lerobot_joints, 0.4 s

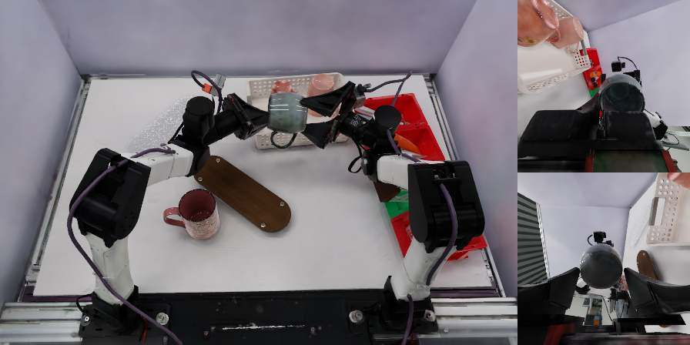R joints 5 103 51 55 -50 90, 418 -114 228, 57 82 4, 6 1 -100, 91. L joints -26 112 67 40 28 -71, 436 -32 199, 58 -81 -8, -18 -23 96, 7. Camera -173 2 946, 52 -1 -86, -1 -100 0
{"right_j1.pos": 4.9, "right_j2.pos": 103.2, "right_j3.pos": 51.3, "right_j4.pos": 55.2, "right_j5.pos": -50.1, "right_j6.pos": 90.2, "right_grip.pos": 100, "left_j1.pos": -26.3, "left_j2.pos": 112.1, "left_j3.pos": 66.6, "left_j4.pos": 40.1, "left_j5.pos": 27.8, "left_j6.pos": -71.2, "left_grip.pos": 8}

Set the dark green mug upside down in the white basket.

{"right_j1.pos": 5.0, "right_j2.pos": 103.2, "right_j3.pos": 51.3, "right_j4.pos": 55.1, "right_j5.pos": -50.1, "right_j6.pos": 90.2, "right_grip.pos": 100, "left_j1.pos": -26.4, "left_j2.pos": 112.4, "left_j3.pos": 66.6, "left_j4.pos": 40.0, "left_j5.pos": 27.9, "left_j6.pos": -71.3, "left_grip.pos": 0}
